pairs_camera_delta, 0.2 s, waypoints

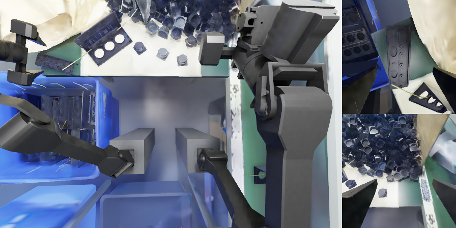R 153 -184 372, -3 -73 68, 100 0 5, 86. L -455 -196 545, 2 -18 98, 26 -95 -18, 86. Camera 643, 4 -2 -100

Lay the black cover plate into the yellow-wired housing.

R: position x=+0 y=+0 z=+0 grip=+1 | L: position x=-1 y=+0 z=+4 grip=-13
